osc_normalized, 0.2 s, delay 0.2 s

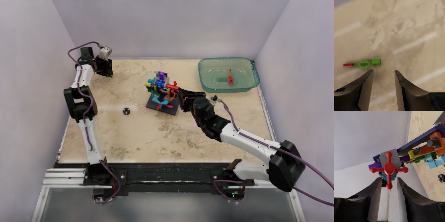R 331 -53 250, 94 24 -26, -29 8 -95, 28. L 603 360 75, 66 -32 -68, -41 -91 3, 36. Camera -155 12 954, 48 0 -87, 0 -100 0

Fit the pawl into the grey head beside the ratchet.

[0.000, 0.000, 0.000, 0.000, 0.000, 0.000, 0.37, -0.003, 0.009, -0.001, 0.005, -0.001, -0.002, 0.17]
